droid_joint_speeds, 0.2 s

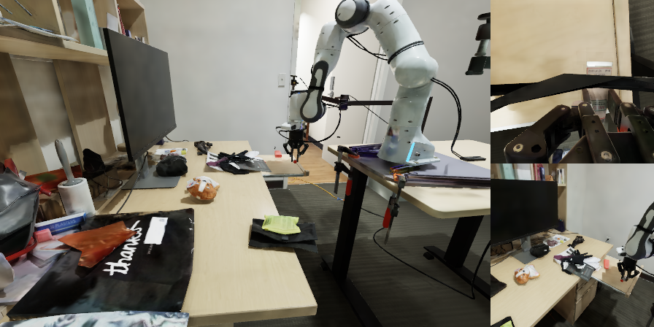R joints -51 35 4 -139 -13 173 -109, 318 -317 -12, -2 2 -100, -96 26 2, 25. Camera 740 813 397, -12 -93 -35, -99 13 0

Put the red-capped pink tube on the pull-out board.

[0.06, 0.27, -0.05, 0.15, 0.00, 0.13, 0.05, 1.00]
